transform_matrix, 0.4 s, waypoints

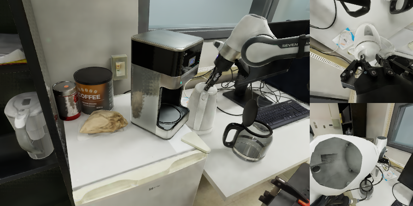R 650 -194 250, 30 14 -94, -57 82 -6, 47. Camera 159 506 659, 66 -53 -54, -59 -81 7
matrix: -0.770 -0.565 0.296 0.650 -0.550 0.823 0.140 -0.194 -0.322 -0.055 -0.945 0.250; gripper: 0.047

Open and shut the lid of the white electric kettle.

matrix: -0.731 -0.508 0.455 0.640 -0.619 0.774 -0.131 -0.189 -0.286 -0.377 -0.881 0.255; gripper: 0.036
